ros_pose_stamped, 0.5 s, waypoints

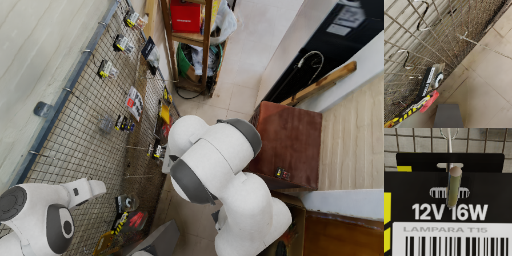R 425 -62 211, 47 63 -62, 81 -59 1, 40. L 321 233 501, -2 0 -100, 1 -100 0, 78. Camera 169 -118 1219, 29 -13 -95, -44 -90 -2
right_pose: {position: {x: 0.4251, y: -0.0623, z: 0.2113}, orientation: {x: -0.804, y: -0.408, z: -0.388, w: 0.194}}
right_gripper: {position: 0.0405}
left_pose: {position: {x: 0.3210, y: 0.2328, z: 0.5006}, orientation: {x: -1.000, y: -0.004, z: 0.008, w: 0.002}}
left_gripper: {position: 0.0780}

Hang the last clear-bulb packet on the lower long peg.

right_pose: {position: {x: 0.4368, y: -0.0471, z: 0.2018}, orientation: {x: -0.757, y: -0.383, z: -0.473, w: 0.239}}
right_gripper: {position: 0.0375}
